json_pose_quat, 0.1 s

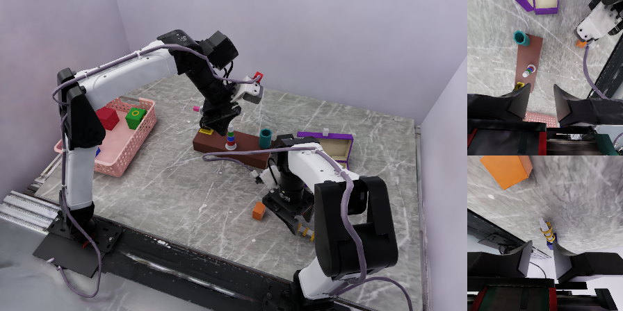R 182 -242 67, -5 -8 -100, 88 -47 0, 47. L 332 9 205, 12 -49 -86, -98 -21 -2, 54. Camera -211 -204 799, 59 21 -78, 33 -95 -1
{"right": {"position": [0.182, -0.242, 0.067], "rotation": [0.023, 0.857, 0.513, -0.042], "gripper": 0.047}, "left": {"position": [0.332, 0.009, 0.205], "rotation": [0.158, 0.749, -0.609, 0.208], "gripper": 0.054}}

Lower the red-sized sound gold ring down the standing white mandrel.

{"right": {"position": [0.188, -0.232, 0.064], "rotation": [0.032, 0.768, 0.639, -0.040], "gripper": 0.046}, "left": {"gripper": 0.055}}
